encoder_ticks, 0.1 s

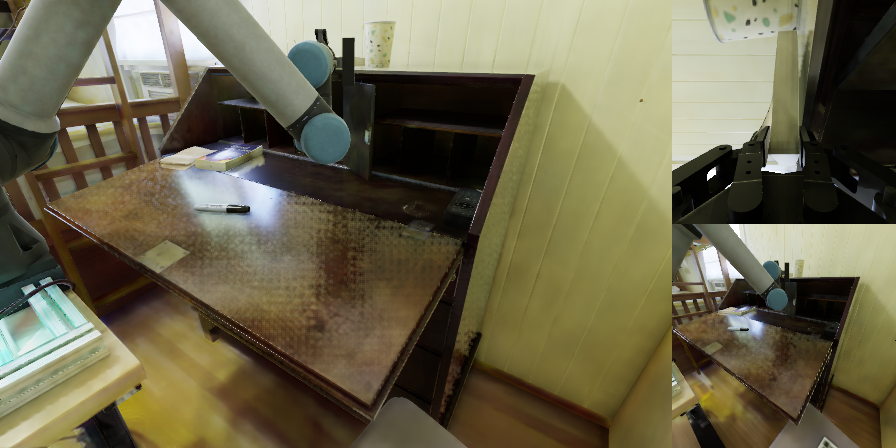R joints -222 -47 96 -229 -15 90, 703 -133 274, 84 54 0, 0 0 -100, 25. Camera -10 -704 296, 70 53 -47, 60 -80 -1
-478,1515,3144,-557,1873,3067,25

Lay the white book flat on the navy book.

-486,1493,3149,-541,1881,3067,0
